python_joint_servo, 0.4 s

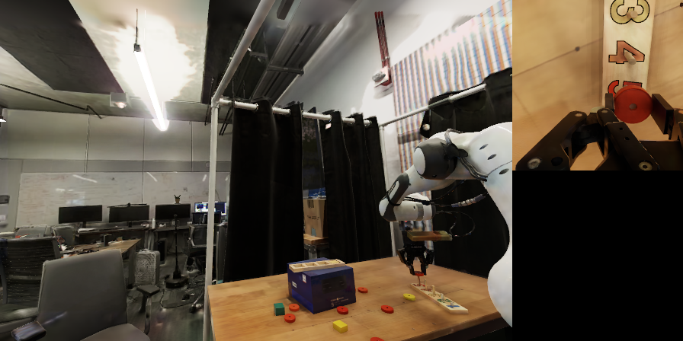R joints -42 32 0 -91 0 124 -13, 516 -462 67, 0 0 -100, 50 86 0, 37. Camera -63 498 392, 91 -40 14, -39 -92 -4
arm.servo_j([-0.728, 0.552, -0.003, -1.592, 0.003, 2.158, -0.219])
arm.gripper.move(0.037)

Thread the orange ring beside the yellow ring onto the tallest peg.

arm.servo_j([-0.729, 0.564, -0.002, -1.590, 0.003, 2.169, -0.221])
arm.gripper.move(0.000)
